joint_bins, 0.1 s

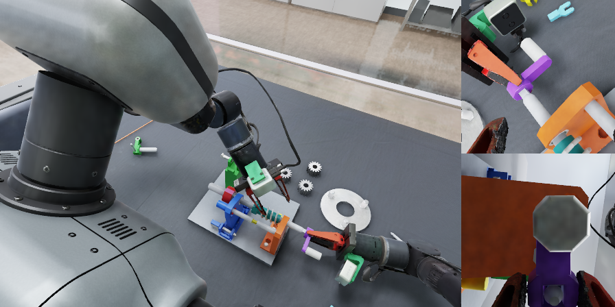R joints 3 130 -105 79 -77 140, 338 -228 92, -28 96 -2, -8 0 100, 23. L joints -29 166 -69 3 46 46, 315 -127 181, -22 -70 -68, -71 59 -37, 51. Camera 4 -197 696, 57 33 -76, 50 -87 0

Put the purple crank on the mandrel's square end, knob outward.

128 129 131 128 132 129 0 128 128 128 128 128 128 154
